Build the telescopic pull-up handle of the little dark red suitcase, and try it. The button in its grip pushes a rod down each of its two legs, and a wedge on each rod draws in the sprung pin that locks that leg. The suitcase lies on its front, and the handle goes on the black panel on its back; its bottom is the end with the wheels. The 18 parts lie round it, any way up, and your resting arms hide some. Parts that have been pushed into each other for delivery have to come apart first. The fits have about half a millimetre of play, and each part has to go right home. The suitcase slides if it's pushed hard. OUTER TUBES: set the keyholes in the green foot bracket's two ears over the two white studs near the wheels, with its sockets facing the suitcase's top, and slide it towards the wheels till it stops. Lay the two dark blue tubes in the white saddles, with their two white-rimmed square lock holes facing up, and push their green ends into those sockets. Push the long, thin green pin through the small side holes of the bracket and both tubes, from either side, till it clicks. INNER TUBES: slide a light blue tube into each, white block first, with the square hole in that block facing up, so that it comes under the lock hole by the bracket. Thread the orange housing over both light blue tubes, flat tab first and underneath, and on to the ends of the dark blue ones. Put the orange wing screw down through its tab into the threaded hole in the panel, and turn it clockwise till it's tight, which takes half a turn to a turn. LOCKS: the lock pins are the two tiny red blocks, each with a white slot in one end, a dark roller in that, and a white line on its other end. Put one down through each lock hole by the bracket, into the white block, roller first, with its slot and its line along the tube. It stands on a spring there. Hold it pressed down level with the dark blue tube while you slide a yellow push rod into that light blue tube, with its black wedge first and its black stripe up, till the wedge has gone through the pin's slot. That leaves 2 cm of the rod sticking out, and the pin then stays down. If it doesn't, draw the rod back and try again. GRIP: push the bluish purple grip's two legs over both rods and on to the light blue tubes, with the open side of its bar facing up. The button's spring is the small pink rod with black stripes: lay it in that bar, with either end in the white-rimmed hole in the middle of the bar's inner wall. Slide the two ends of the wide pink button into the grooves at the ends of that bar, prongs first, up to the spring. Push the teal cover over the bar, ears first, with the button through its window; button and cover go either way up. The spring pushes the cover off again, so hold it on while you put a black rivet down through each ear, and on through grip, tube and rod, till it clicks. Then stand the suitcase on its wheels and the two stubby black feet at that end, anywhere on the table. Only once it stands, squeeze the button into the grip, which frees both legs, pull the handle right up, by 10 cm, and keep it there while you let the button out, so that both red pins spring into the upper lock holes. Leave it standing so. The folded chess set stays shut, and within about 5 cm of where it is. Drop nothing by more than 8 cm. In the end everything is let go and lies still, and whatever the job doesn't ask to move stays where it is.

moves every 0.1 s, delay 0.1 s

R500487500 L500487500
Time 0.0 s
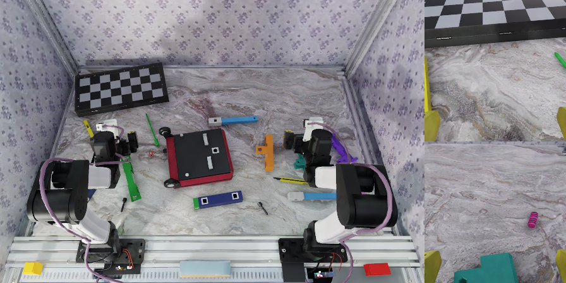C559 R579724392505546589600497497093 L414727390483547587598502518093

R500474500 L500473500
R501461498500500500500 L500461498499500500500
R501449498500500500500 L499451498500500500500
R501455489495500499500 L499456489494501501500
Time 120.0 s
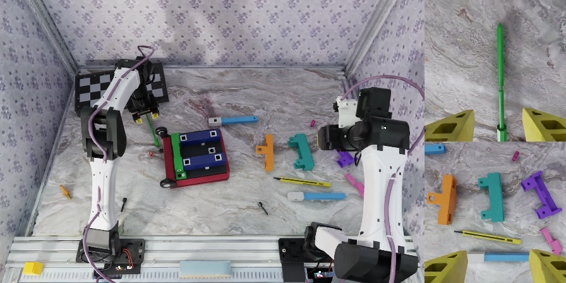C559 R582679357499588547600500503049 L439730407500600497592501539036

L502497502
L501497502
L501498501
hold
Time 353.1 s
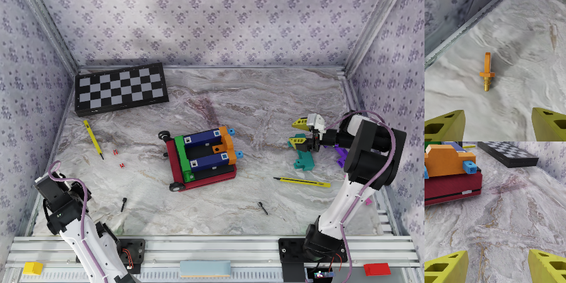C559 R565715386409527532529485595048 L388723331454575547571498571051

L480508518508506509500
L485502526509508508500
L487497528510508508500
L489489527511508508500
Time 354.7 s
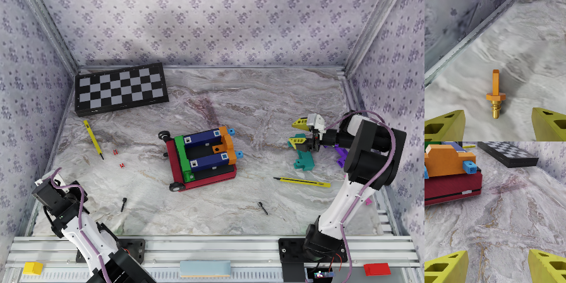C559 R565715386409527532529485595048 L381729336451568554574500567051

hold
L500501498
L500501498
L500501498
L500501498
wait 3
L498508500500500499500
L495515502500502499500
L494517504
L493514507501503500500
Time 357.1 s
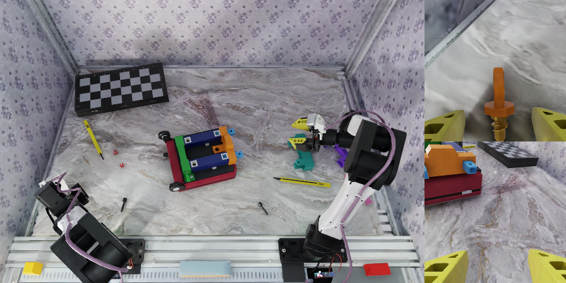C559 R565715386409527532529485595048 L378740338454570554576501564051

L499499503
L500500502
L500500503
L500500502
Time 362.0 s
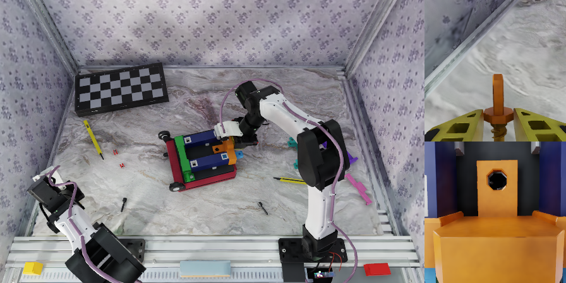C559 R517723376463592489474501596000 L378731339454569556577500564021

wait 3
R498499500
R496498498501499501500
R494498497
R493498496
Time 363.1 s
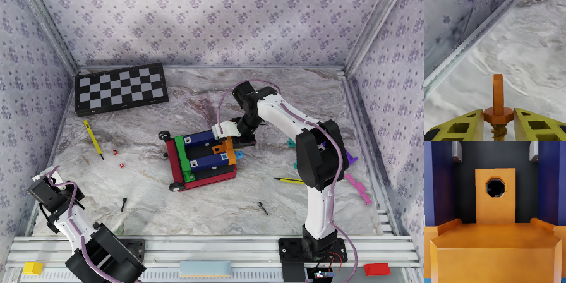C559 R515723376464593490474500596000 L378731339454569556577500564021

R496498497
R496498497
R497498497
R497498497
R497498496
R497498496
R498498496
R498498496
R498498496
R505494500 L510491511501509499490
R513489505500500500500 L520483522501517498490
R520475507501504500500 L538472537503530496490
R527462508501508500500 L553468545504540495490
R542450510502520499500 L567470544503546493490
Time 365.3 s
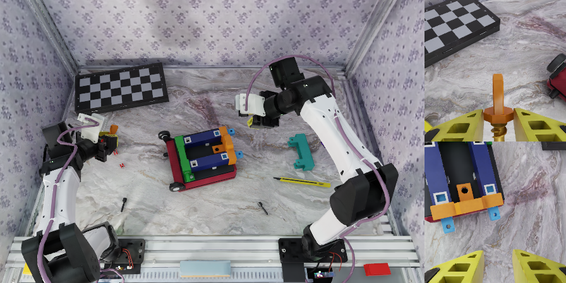C559 R523678378446579529497464593022 L427698375545552573586496450021

R469428513516500515500 L586463513515548495490
R470451515506502513500 L585463512519547494490
R471474520498505510500 L584464510521546494490
R479500526496506505500 L584465510523544494490
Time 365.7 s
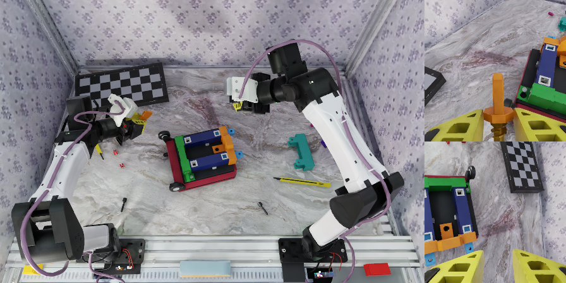C559 R512659378434567534498453588022 L450689382573542554558502419021

R486514527496507501500 L584465511525543493490
R496510523500506500500 L580468510525539493490
R501503522503506500500 L575473508524535493490
R505501521503506500500 L564479505521529494490
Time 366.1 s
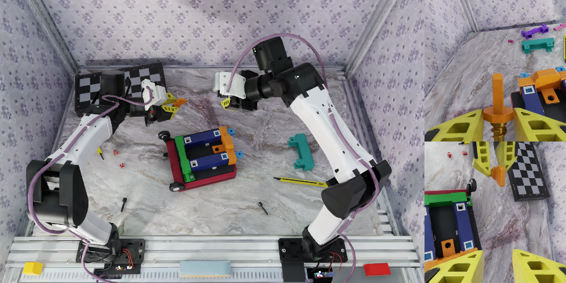C559 R506662380432567530500459591022 L476680389592529528522522405021

R506502520503506499500 L555483504519524494490
R506503519503505499500 L541490501514518495490
R506503520503505499500 L532496499511514496490
R506504518503505498500 L520500496506510498490
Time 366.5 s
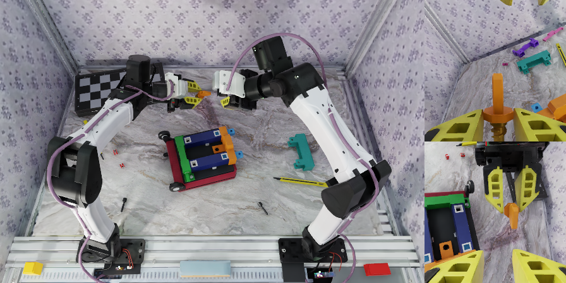C559 R505661380432566531501459591022 L492674393597521512503540409021

R506504514502504498500 L512501495502507499490
R507501510502504498500 L507502494500506499490
R506498506 L506503494498505499490
R503498503 L506505493497504499490
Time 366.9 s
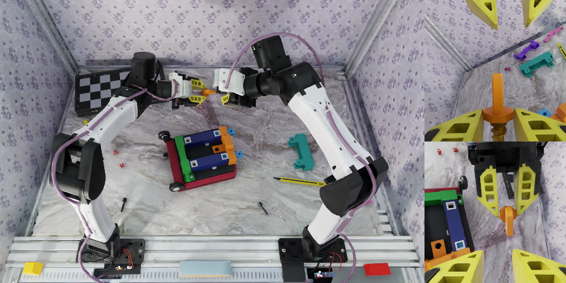C559 R507663384434567535504457590022 L495673393598519509499546411021

R501498500 L506506494496504500490
R500498500 L505505495497504500490
R499498499 L504505496497503500490
R499498499 L501504497497501500490
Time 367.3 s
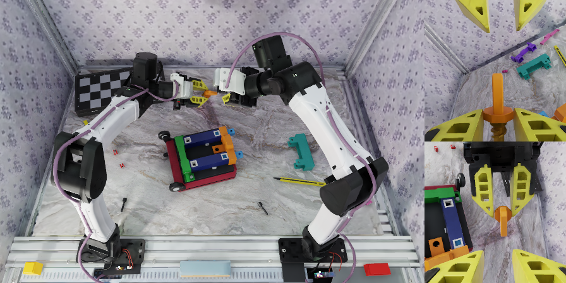C559 R507663385435567535504457590022 L496674393598519506497546411021

R500498499 L500502497
R499498499 L500502498
R500498499 L500502498
R500498499 L499502498
R500498499 L499502498
R500498499 L499502499
R500498499 L499502499
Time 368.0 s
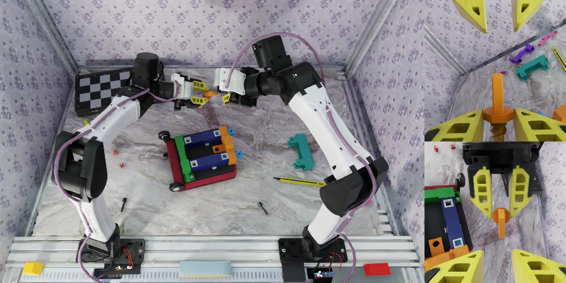C559 R507663385435567535504457590022 L497674392598519505496545411021

R500498500 L499502499
R499498499 L499502499
R500498499
hold
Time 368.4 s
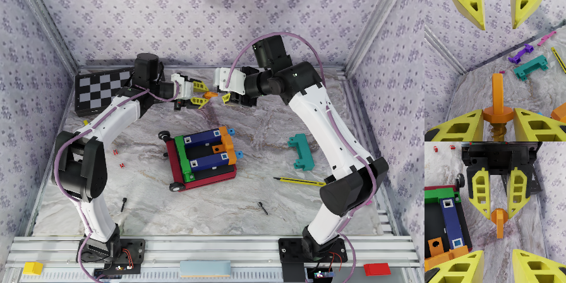C559 R507662385435567535504457590022 L497675392598519505496544410021

hold
L500498500
L500498500
R494507504
R488515509499501500500
R485518512
R483524513
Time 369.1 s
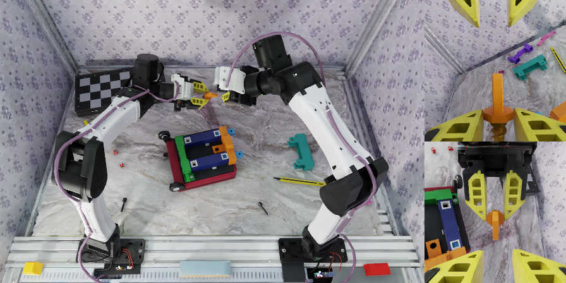C559 R506662386434566536505455589022 L497675392598519505496543410021

R483527511497501498500
R484527509497501498500
R489523506
R493519504
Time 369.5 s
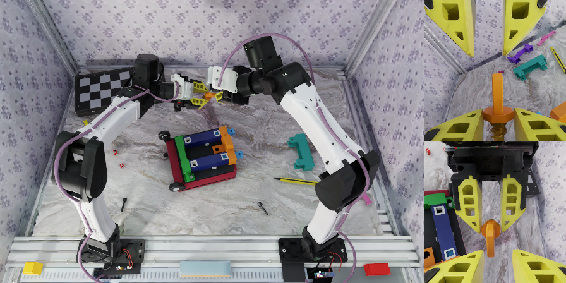C559 R502666389434566536506456590022 L497675392598519505496543410021

R496516503
R496515502
R496516501
R496516501498500498500
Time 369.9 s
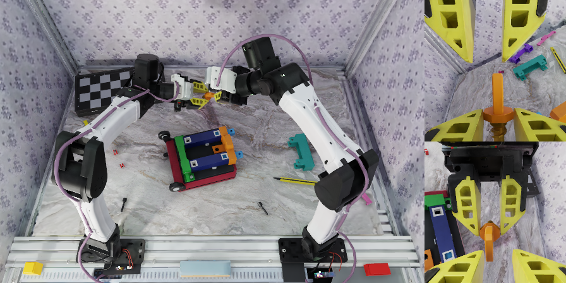C559 R501666389434565537506456589022 L497675392598519505496543410021

R497515501
R498510501
R499504501
hold
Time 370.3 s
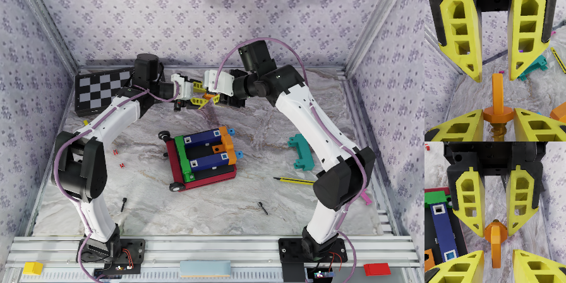C559 R501670389435567536506457590022 L497675392598519505496543410021

hold
hold
R501499499500500500478
R501499499500500500478
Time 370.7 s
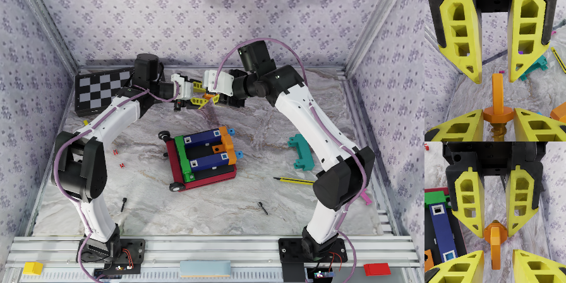C559 R500670389435567535505458590008 L497675392598519506497544410021

R501498500500500500492
R501498500500500500495
R501498500500500500495
R501498500500500500495
R501498500
R501498500
R501498500
R501498500
R501498500
R500498500
R500498500
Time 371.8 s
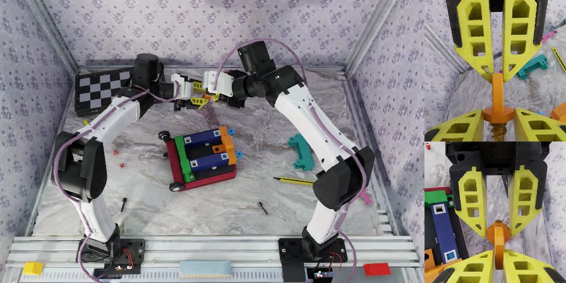C559 R500670389435568535505457590006 L497675392598519506497543410021

R500498500
R500498501
R500498501
R499498501
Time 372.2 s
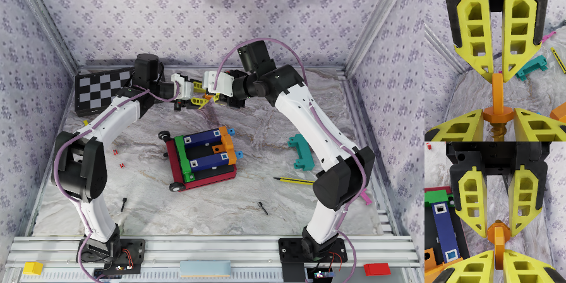C559 R500670389436568535505458591006 L497675392598519505497543410021

R499498501
R499498501
L499500501501500500522
R499498501 L499500501501500500522
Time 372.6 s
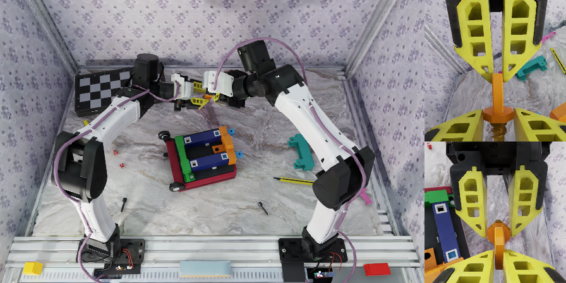C559 R500670389436568535505458591006 L497675392598519505497543410026

L499500501501500500515
hold
R500502500
R500502500
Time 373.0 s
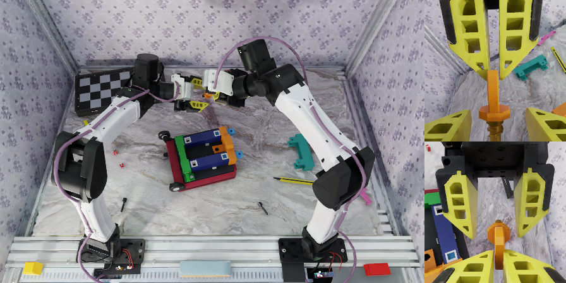C559 R500669389435568535505458591006 L497675392598519505496544410041

R500502500 L488498500
R500502500 L476496500
R500503499 L469494499
R500503499 L466492498
R500503499 L475491495
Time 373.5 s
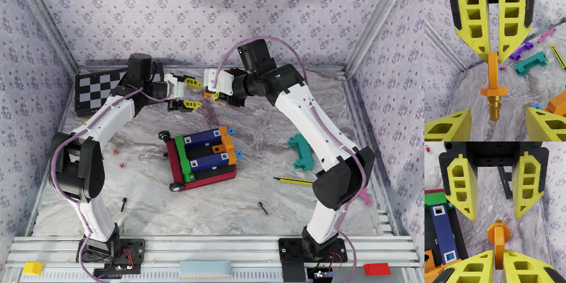C559 R500669389435567536506457590006 L489675393598519507498544410041

R500503499 L482490494
R500503499 L490491494
R500503499 L495492495
R501502499 L497492496
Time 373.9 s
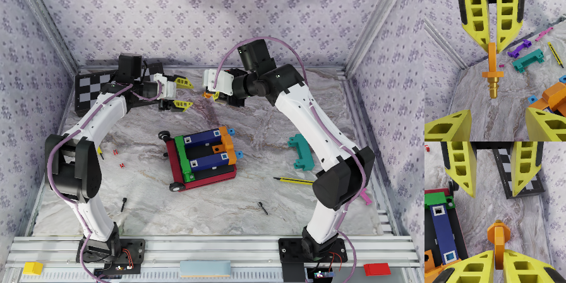C559 R500670389435567535506458590006 L485674392598520506497544410041

L498492498
L498492498
L498491498
L498492499
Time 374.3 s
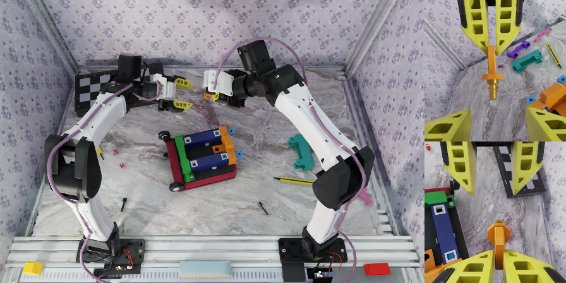C559 R500670389435568535505458590006 L485674391598519505496543410041

L498495500
L499498500
hold
hold
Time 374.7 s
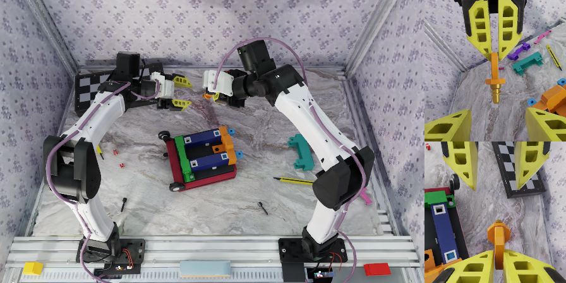C559 R500670389435568535505458590006 L484672391598519505496544410041

hold
R500500496494506501495 L490503495494493504500
R501499493488511501495 L480504490489487507500
R502501489480521501495 L466507483482477511500
R502503486473528500495 L456515479475470513500
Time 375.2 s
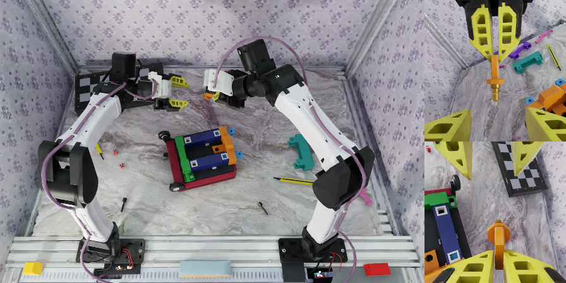C559 R501670389436569535510462592006 L481669389597521510500542409041

R502508484469533499495 L451523478469465515500
R505515483466537497495 L448528479466462515500
R508523482465541495495 L446532479464459514500
R510526480465543494495 L445535478463458513500
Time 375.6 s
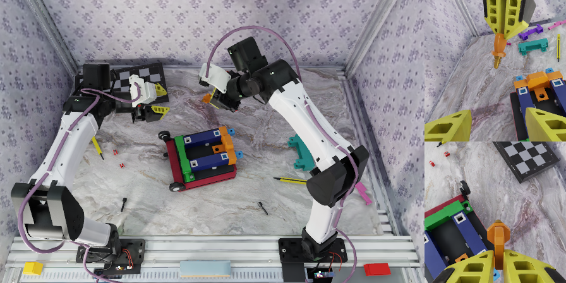C559 R499671384446578532539490592006 L464667379585538537530523407041

R511530480466544492495 L443536477463456512500
R512531480468545490495 L442535476464455511500
R513535481470545488495 L440536474465454510500
R513539479471546486495 L439535472466454510500
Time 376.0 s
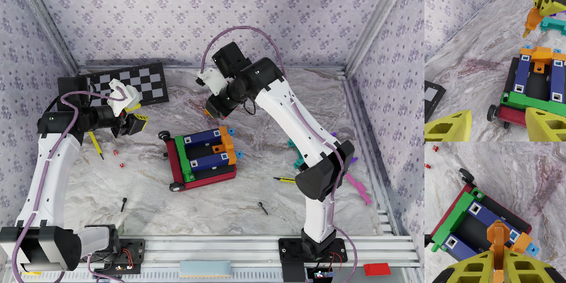C559 R499679379461589523570512570006 L448670370562557554564503423041

R514542480474545484495 L437532471468453510500
R514543481476544483495 L437528471470453510500
R514540483480539483495 L439521472475454510500
R514537484483535483495 L441516473479456510500
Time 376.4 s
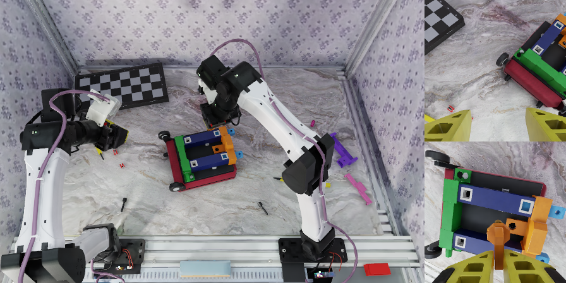C559 R499690375478597513590516540006 L434676362536574556588493453041

R514530487487529484495 L447514476482461510500
R512526489490523485495 L452511479485465509500
R512522492493516487495 L461509484488472508500
R511519494495511489495 L468507488491477508500
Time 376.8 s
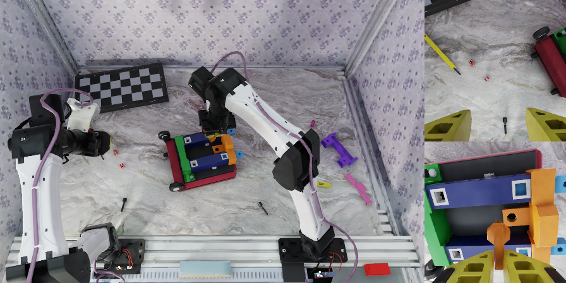C559 R500700372489599504598510514006 L420678354512585551599494487041

R510518495496507490495 L477505493494484506500
R510521495496505490495 L484503497496489505500
R510520495497503491495 L487502500498493505500
R509516496497503491495 L489501502499495504500
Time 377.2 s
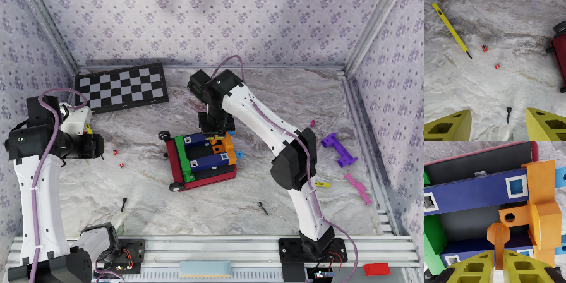C559 R501704371493600501599507508006 L416679351504588547600496499041

R508511497499502492495 L490501503499495504500
R507507498499502493495 L491501503499496504500
R507506498499502493495 L492501503500496503500
R507506497499502493495 L495501503500498502500
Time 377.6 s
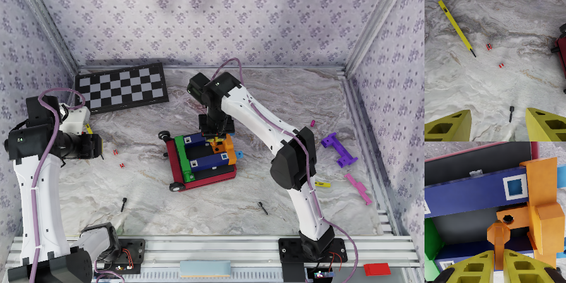C559 R501705372494600501600506508006 L415679351501588547600498502041

R507505497499501494495 L497501504
R506501496499501496495 L498501504
R506499497499501497495 L499501504
R504499497 L500500503
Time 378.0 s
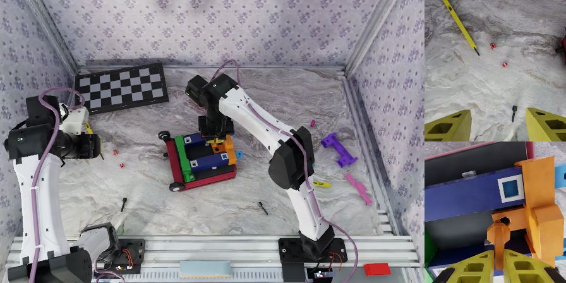C559 R502707372498600501600502506006 L414680351499589546600499504041

R502499498 L500500503
L500500503
L500500502
hold
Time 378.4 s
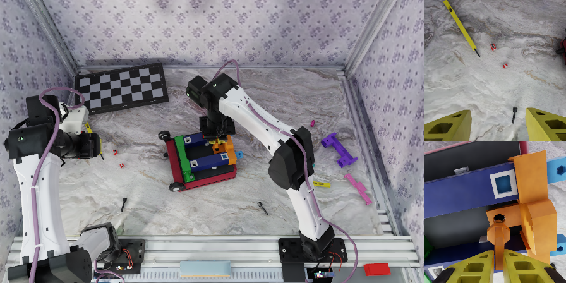C559 R503707371500600500600500506006 L414679351499588547600499504041

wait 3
R499501500
R500502500
R501503501
R502505501
R502506501
R502507501
